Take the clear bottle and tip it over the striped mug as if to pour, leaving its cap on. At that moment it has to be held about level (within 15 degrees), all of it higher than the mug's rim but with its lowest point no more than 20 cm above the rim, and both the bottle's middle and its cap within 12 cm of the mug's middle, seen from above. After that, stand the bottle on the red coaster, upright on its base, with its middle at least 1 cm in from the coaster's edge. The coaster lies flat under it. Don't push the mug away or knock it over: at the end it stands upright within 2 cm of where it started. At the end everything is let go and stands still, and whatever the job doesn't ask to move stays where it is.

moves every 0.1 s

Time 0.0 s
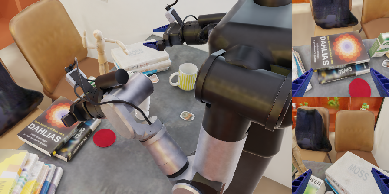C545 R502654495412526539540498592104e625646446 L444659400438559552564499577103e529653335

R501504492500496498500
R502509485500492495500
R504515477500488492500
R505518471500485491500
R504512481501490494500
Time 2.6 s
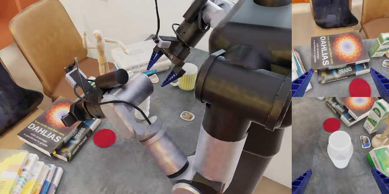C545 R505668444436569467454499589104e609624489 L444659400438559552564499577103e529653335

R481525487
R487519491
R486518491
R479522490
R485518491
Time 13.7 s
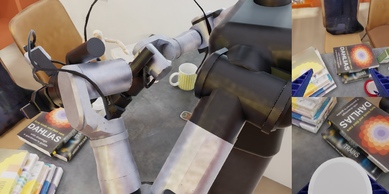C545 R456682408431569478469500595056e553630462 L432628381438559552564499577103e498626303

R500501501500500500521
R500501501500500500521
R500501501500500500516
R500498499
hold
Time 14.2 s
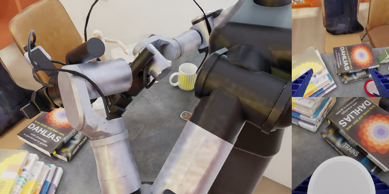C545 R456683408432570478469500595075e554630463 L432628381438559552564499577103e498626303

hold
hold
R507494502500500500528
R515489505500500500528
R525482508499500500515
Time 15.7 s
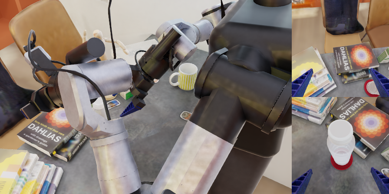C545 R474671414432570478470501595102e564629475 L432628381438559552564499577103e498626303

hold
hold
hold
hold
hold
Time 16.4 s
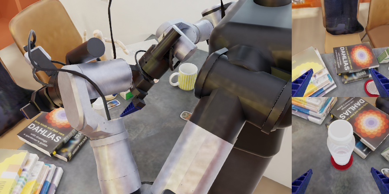C545 R474671414432570478470501595102e564629475 L432629381438559552564499577103e498626303

done
